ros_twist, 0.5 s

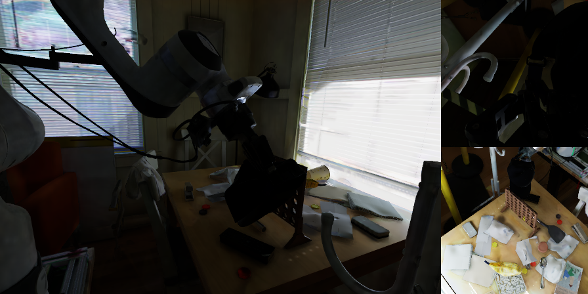R 464 -46 275, 35 -53 -77, 38 84 -40, 16. Camera 182 -374 431, 43 88 -22, 90 -43 2

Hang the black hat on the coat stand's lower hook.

twist: {linear: {x: 0.000, y: -0.001, z: -0.001}, angular: {x: 0.00, y: 0.00, z: 0.00}}
gripper: {position: 0.000}
